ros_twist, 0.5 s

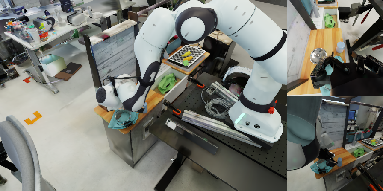R 499 197 90, 0 -66 -75, -100 0 0, 72. Camera -13 716 898, 48 -53 -70, -74 -67 0

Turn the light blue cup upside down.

twist: {linear: {x: 0.008, y: -0.069, z: -0.077}, angular: {x: 0.00, y: 0.00, z: 0.00}}
gripper: {position: 0.072}
